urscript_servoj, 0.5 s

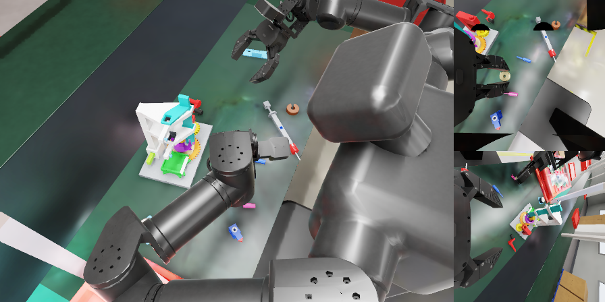R joints 33 -60 -38 -129 -37 45 54, 400 -316 190, 40 58 -71, 83 -56 0, 107. L joints -75 26 -101 -133 -15 52 -70, 250 -58 85, 5 -22 -97, -54 82 -21, 34. Camera 101 321 886, 25 -46 -85, -88 -47 0
servoj([0.5837, -1.0483, -0.6689, -2.2546, -0.6432, 0.7861, 0.9392]) # right
rq_move(1) # right
servoj([-1.3088, 0.4612, -1.7693, -2.3229, -0.2634, 0.9041, -1.2210]) # left
rq_move(175) # left

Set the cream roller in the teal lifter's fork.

rq_move(0) # right
servoj([-1.2204, 0.9002, -1.5603, -2.3791, -0.1425, 0.4690, -0.9215]) # left
rq_move(255) # left
